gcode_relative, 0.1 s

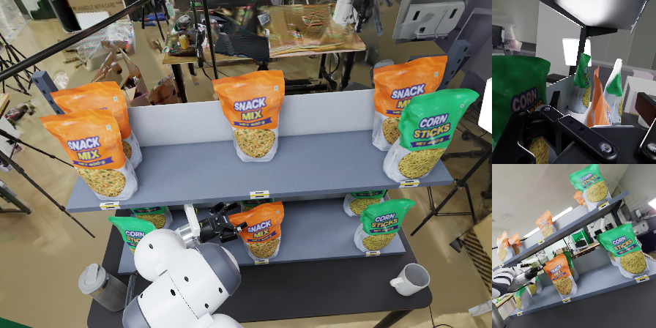R 512 76 284, 43 -90 8, -90 -42 13, 88. Camera -7 -1 1182, 64 6 -77, 4 -100 -5

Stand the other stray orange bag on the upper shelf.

G91 G1 X-0.9 Y0.7 Z0.1 A0.2 B-0.1 C0.2 S48.1
